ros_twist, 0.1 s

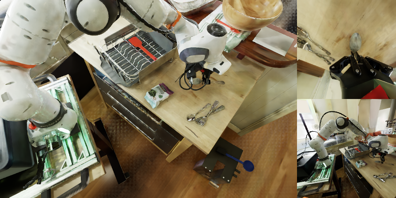R 732 -137 50, 16 -6 -99, 52 86 3, 11. Camera 242 -420 777, 22 40 -89, 88 -47 0

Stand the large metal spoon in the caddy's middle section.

twist: {linear: {x: -0.033, y: 0.188, z: 0.183}, angular: {x: 0.56, y: 0.04, z: -0.58}}
gripper: {position: 0.000}
